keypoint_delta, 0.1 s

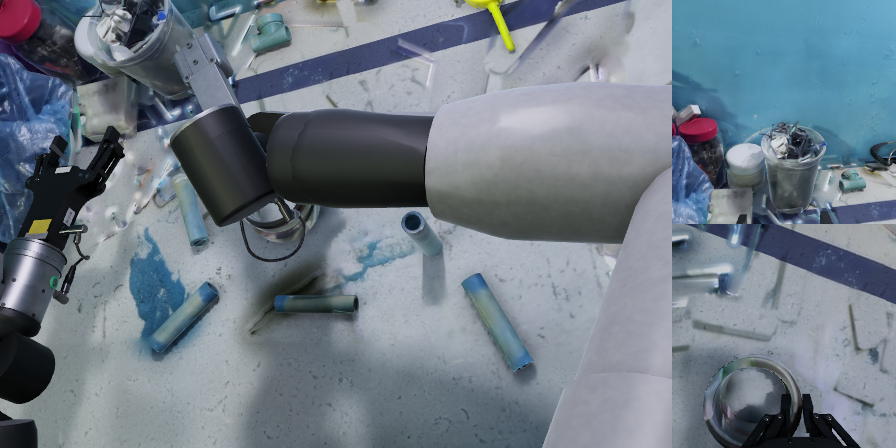R -264 636 260, -15 94 30, 90 0 43, 11. L -491 538 290, 5 28 96, 100 -3 -4, 70. Camera 685, -32 91 28, 94 33 0

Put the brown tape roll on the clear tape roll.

R499500497510500505490500495
